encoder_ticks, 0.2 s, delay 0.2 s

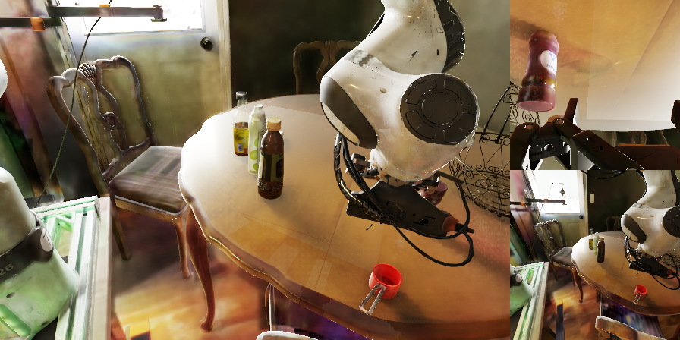R joints -13 25 1 -118 79 143 -124, 655 -43 141, 49 51 -71, -71 70 1, 88. Camera 228 -396 483, 31 78 -55, 93 -37 1
1906,2331,2057,706,2942,3674,635,88

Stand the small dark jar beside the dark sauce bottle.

1959,2433,2003,861,2851,3771,870,88
